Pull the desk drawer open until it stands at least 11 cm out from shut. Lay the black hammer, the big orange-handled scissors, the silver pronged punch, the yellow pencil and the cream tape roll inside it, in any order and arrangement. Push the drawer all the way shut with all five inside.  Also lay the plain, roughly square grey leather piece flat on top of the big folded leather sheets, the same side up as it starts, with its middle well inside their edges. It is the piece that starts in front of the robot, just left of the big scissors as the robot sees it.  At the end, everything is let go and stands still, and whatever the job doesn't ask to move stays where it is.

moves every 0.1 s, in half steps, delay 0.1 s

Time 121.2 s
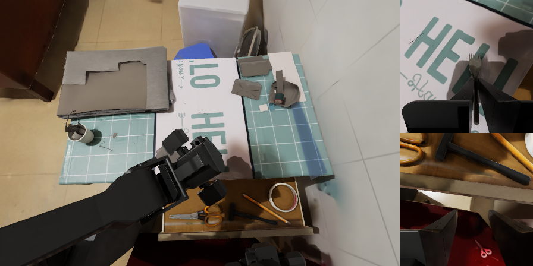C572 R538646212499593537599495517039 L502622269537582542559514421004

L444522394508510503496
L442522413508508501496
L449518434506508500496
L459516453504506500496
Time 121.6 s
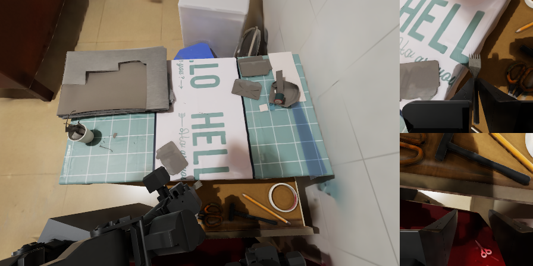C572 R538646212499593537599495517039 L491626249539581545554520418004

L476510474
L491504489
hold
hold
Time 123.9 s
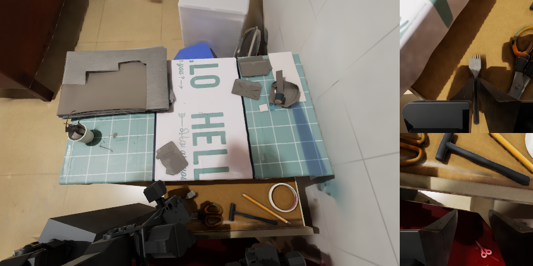C572 R538646212498593537599495516039 L487647245540580545552520417004

L500508500
L500506500
L500504498500500500517
L496504500500500502517
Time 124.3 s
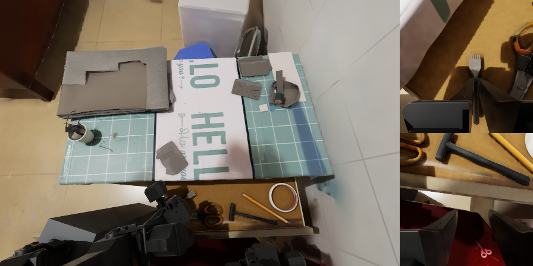C572 R538646212498593537599495516039 L487648245540580545552520417005

L498502500500500502515
hold
hold
hold
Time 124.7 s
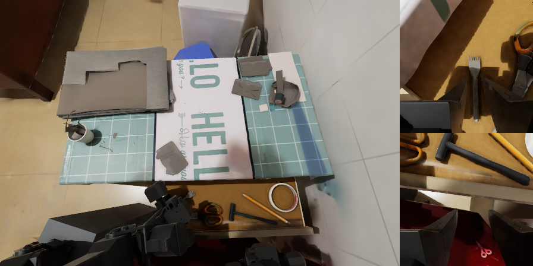C572 R538646212499593537599495516039 L487649245540580545552521417021

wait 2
L498454502
L498410500
L498398500494492498526
L496412500488484497526
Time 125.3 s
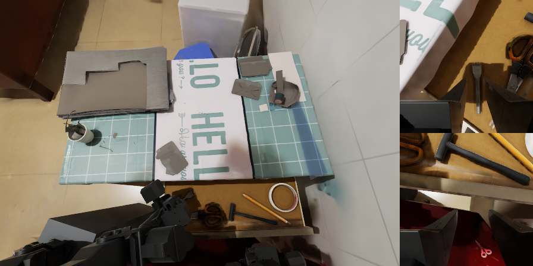C572 R538646212499593537599495516039 L487638245539580545553521418027

L498420498484474497540
L496426496480470499536
L498458498486482499527
L500486500496494498505
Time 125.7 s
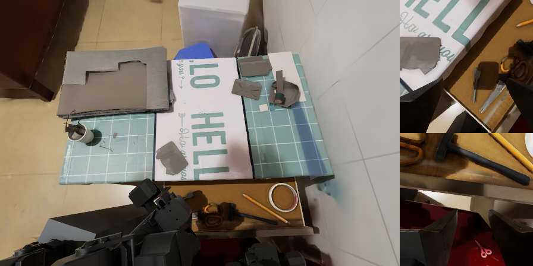C572 R538646212499593537599495516039 L486623244533584543566511426084

hold
hold
hold
hold
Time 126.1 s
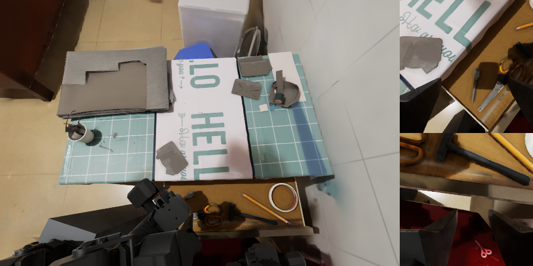C572 R538646212499593537599495516039 L486622244533584543567511427085

hold
L500500502498498500500
L501500510492488499500
L501500520484474499500
L498504530476462498500
L497502538472452496500
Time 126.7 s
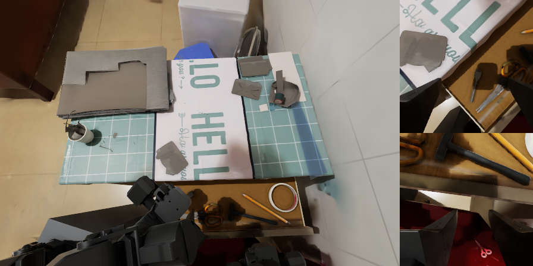C572 R538646212499593537599495516039 L486622247529587540576505435085

L495504544468442498500
L492504550466434497500
L488502553466428497500
L484502553466426497500
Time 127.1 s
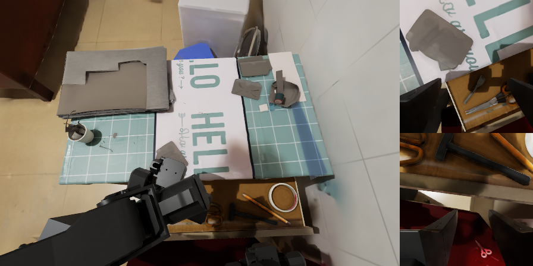C572 R538646212499593537599495516039 L485622256516594530596493472085

L480502553466424497500
L478502549468426500500
L479500545470430500500
L479498539474438502500
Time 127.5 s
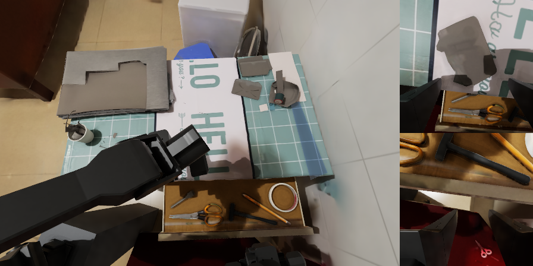C572 R538646212499593537599495516039 L481623267505599514596492525085

L482498533480448501500
L484500523486460501500
L491502513492476501500
L498500506496490502500
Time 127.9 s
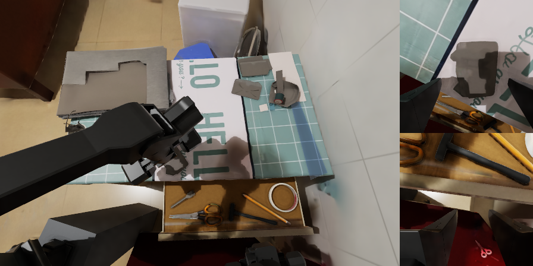C572 R538646212499593537599495516039 L478622272501600503582498557085

hold
hold
hold
hold
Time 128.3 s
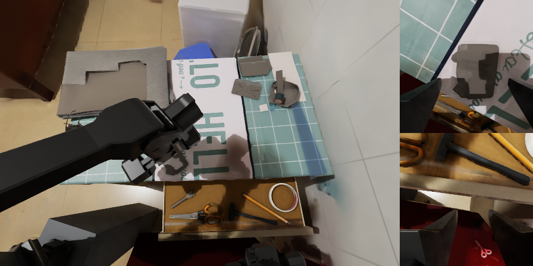C572 R538646212499593537599495516039 L478622273500600502581499559085

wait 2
L502510498
L504522498498498500500
L502526498
L500528498
L500520500
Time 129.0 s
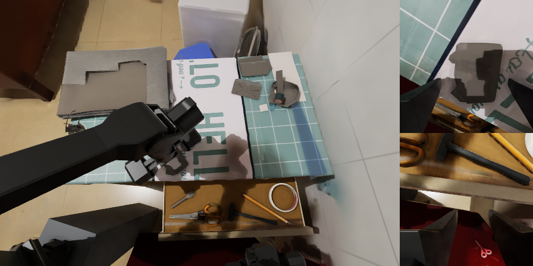C572 R538646212499593537599495516039 L478626272500600501581499559085

L500512500
L500506500
L498506500
L498508500
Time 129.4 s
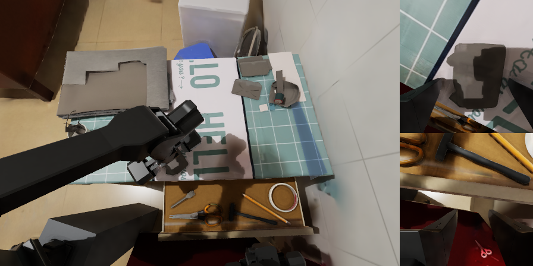C572 R538646212499593537599495516039 L478629273500600501581499559085

L500506500
L500504500
hold
L500502500500500500495
L498502498500500500495
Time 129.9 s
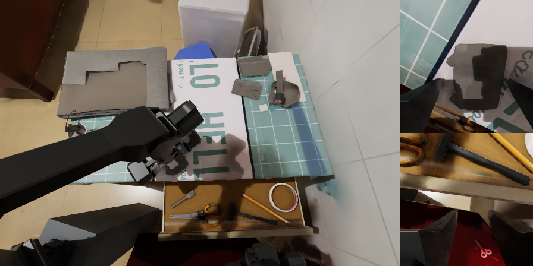C572 R538646212499593537599495516039 L478629272500600501581499559085

L498502498500500500492
L498502500500500500492
L498502498500500500492
L500504500500500500492
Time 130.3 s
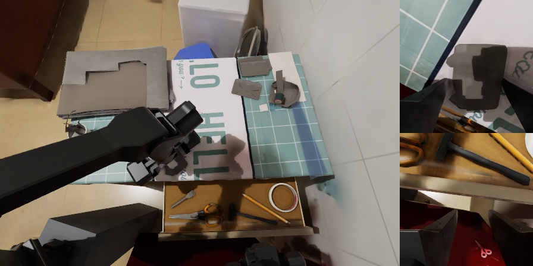C572 R538646212499593537599495516039 L478629272501600501581499559069

L500502500500500500495
L500502500500500500492
L500502500500500500492
L500502500500500500495
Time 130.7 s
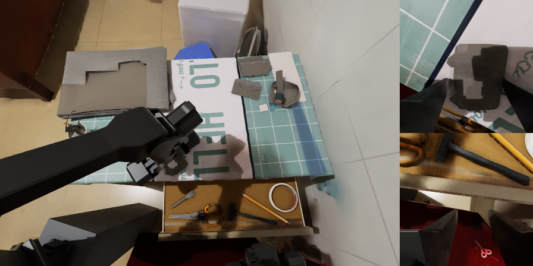C572 R538646212499593537599495516039 L478629272500600501581499559067

L500502500500500500492
L502502502500500500495
L502502500500500500495
L491464509500494500506
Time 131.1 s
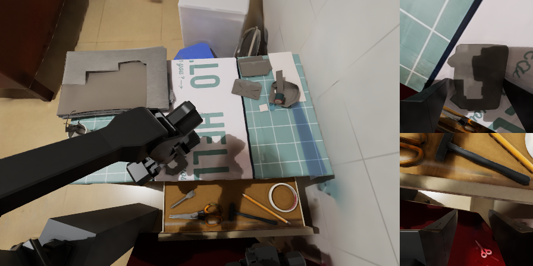C572 R538646212499593537599495516039 L478629272500600501581499559066

L478426520500488500500
L465418540500476500500
L452432551500468500500
L469464536500478498500
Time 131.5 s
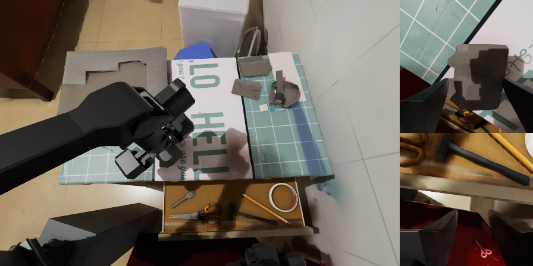C572 R538646212499593537599495516039 L474617278500600501574499568066

L489488511500492500500
hold
hold
hold
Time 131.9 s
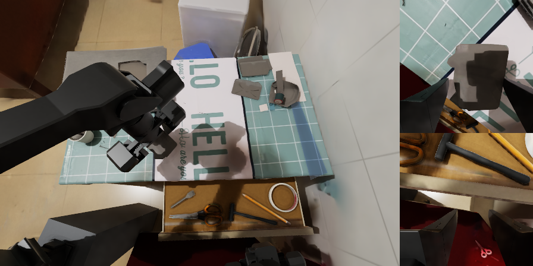C572 R538646212499593537599495516039 L471614281500600501569499573066

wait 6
L495500512500498500500
L482498549500488500500
L461502593500478500500
L434504631500468500500
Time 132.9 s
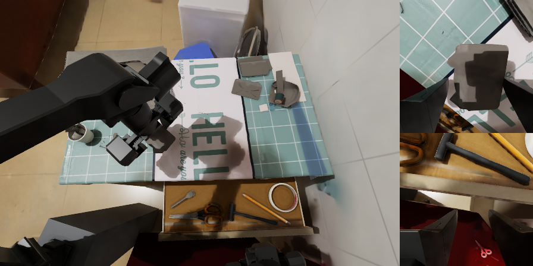C572 R538646212499593537599495516039 L469614287500600501564499577066

L405510647500462500500
L379514647502460500500
L364522632500462500500
L364524608500466500500
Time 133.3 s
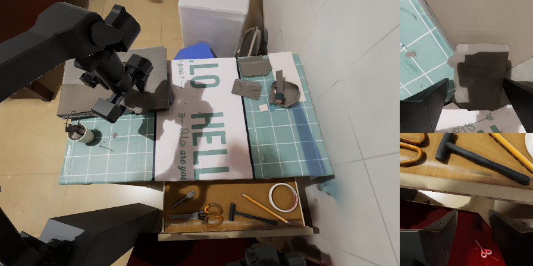C572 R538646212499593537599495516039 L449617316500600501542499591066

L382520577500472500500
L425514543500482500500
L471506516500494500500
hold
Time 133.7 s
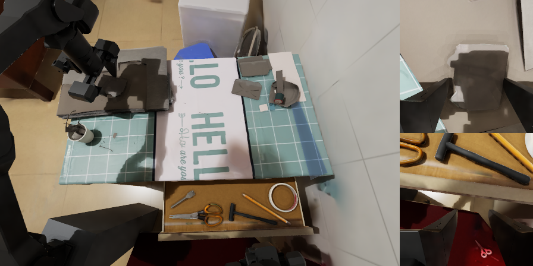C572 R538646212499593537599495516039 L428621329500600501526499597066

hold
hold
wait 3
L500504500500500500490
L502508500
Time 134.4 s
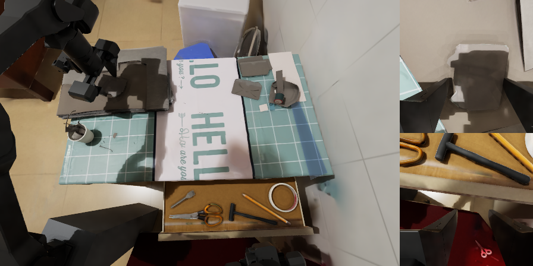C572 R538646212499593537599495516039 L429621329500600501527499596066

L500508500
L498506500500500500460
L498504500500500500522
L500500500500500500522
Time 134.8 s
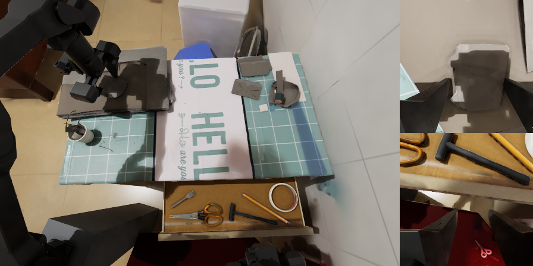C572 R538646212499593537599495516039 L429622330500600501527499596065

L500498500500500500521
hold
hold
hold
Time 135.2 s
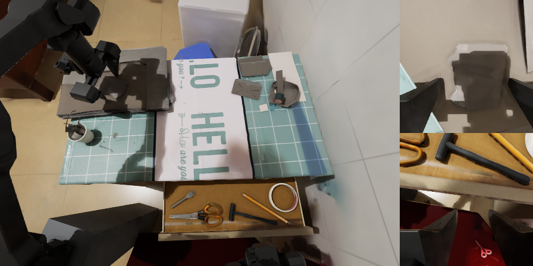C572 R538646212499593537599495516039 L429622329500600501527499596086

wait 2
L497466480
L493434459
L492416447
L490420441
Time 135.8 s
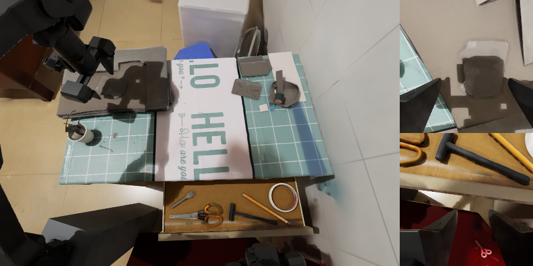C572 R538646212499593537599495516039 L428614325500600501527499596086

L492422441
L490422441
L495454464
L499484488
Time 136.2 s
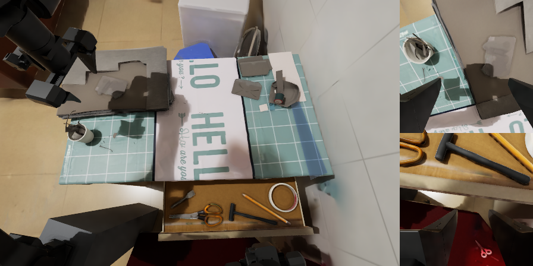C572 R538646212499593537599495516039 L426598314500600501527499596086

L500504498
hold
hold
hold
